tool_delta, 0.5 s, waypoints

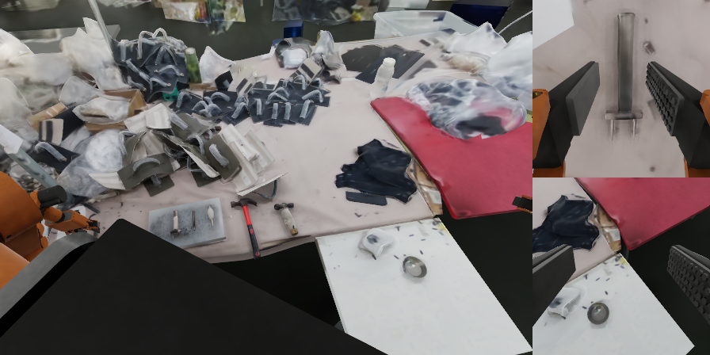R 625 499 328, 32 67 67, 91 -1 -42, 72. L -702 906 484, -7 97 25, 97 0 26, 40. Base. Head 27 50. Camera 942, 0 77 64, 100 1 0

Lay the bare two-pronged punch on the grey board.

R500500500 L497498511500500500499 B500500500 E499500
